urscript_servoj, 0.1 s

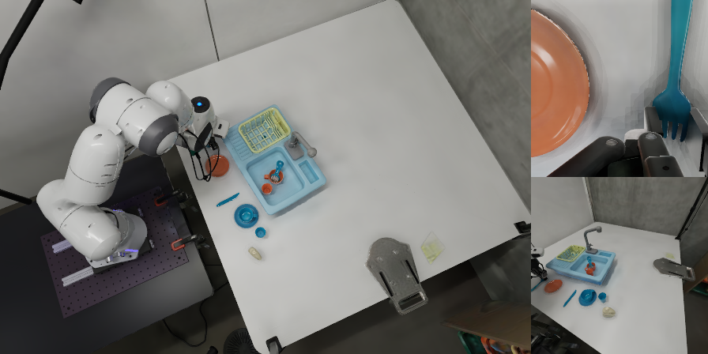R joints 23 45 5 -130 -18 172 41, 402 256 19, -4 0 -100, -9 100 1, 22. Camera 380 -343 1449, 11 25 -96, 91 -42 0
servoj([0.4074, 0.7858, 0.0861, -2.2689, -0.3168, 2.9944, 0.7146])
rq_move(192)

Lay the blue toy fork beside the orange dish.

servoj([0.4271, 0.7713, 0.0735, -2.2906, -0.3339, 3.0073, 0.7084])
rq_move(130)
